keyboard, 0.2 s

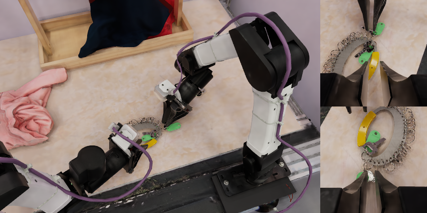R 13 693 367, -67 50 -56, -63 2 78, 13. L -58 666 280, 66 24 72, 74 0 -68, 20. Camera 724, -1 85 52, 100 1 0

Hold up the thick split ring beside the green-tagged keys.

R> s1 x1 L> x1
